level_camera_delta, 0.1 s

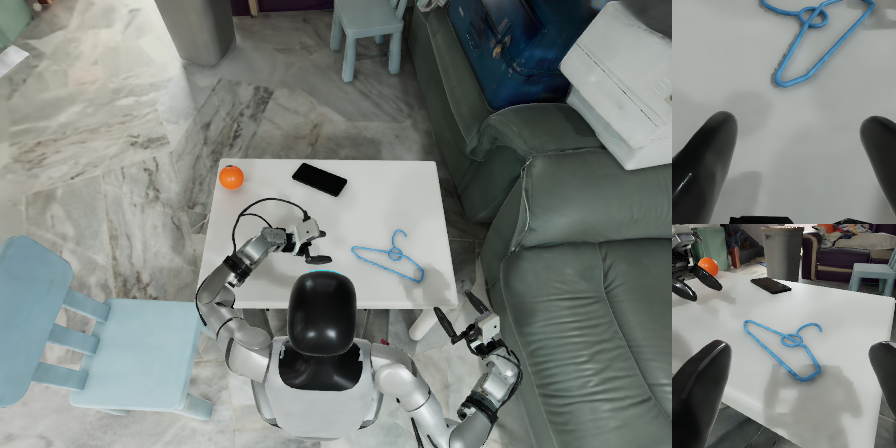R 300 890 291, -48 3 87, 87 1 48, 78. L -6 955 465, 83 53 17, 22 -4 -97, 71. Camera 1464, 2 87 49, 100 -2 0

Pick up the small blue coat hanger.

R501501501500501500500 L534501513502514501499
